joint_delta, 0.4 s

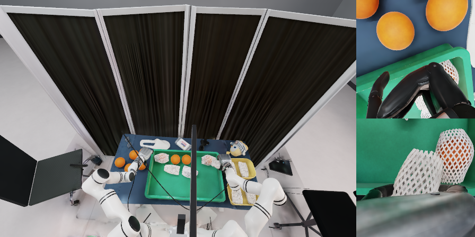R joints 53 -57 22 -106 10 47 -69, 471 -267 135, -5 27 -96, 100 2 -5, 58, tips -14 88 129, -23 137 141, -26 81 85, -45 81 83, -54 83 61. L joints -53 -63 -8 -94 38 38 43, 488 272 120, -1 -19 -98, 94 -35 6, 90, tips 16 72 137, 27 149 140, 27 81 82, 47 80 82, 56 81 61. Camera -63 30 1229, 67 3 -75, 7 -100 2

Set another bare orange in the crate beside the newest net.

R467471514498369435494456t500500500i500501500 L544546512513505461461506t500500500i500500500
